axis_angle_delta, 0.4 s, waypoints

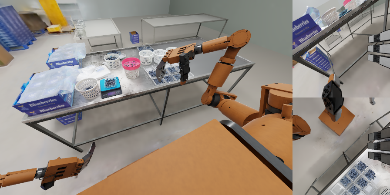R 435 -403 302, -49 -21 -85, -86 30 42, 112, tips -129 -32 146, -221 -159 112, -199 -191 109, -171 -217 97. L 451 383 -80, 91 30 -27, 31 -95 0, 121, tips -131 38 143, -216 178 107, -192 209 104, -161 232 94. Base. Head -26 49. Camera 81 -24 676, 60 -29 -75, -43 -90 0

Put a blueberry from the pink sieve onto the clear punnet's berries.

right rotation: 0.44 -0.36 -0.82 0.1; gripper: 11.2; thumb: 0.0 0.0 0.0; index: 0.0 0.0 0.0; middle: 0.0 0.0 0.0; ring: 0.0 0.0 0.0
left position: 0.0 0.0 0.0; thumb: 0.0 0.0 0.0; index: 0.0 0.0 0.0; middle: 0.0 0.0 0.0; ring: 0.1 -0.1 0.1
base: 2.0 0.1 1.2
head: 0.0 -0.1
